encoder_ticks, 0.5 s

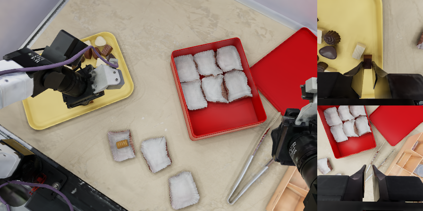R joints 20 84 77 -38 -6 -6, 361 -157 206, 61 32 -72, 46 -89 0, 13. L joints 0 78 41 -38 13 40, 233 286 28, 23 -23 -95, -67 -74 2, 19. Camera 153 -2 751, 22 14 -96, 53 -85 0
2273,2998,2919,1614,1984,1983,13,2043,2938,2515,1614,2195,2501,19

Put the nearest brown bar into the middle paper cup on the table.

2273,2998,2919,1614,1984,1983,13,1979,2879,2672,1411,2178,2436,14
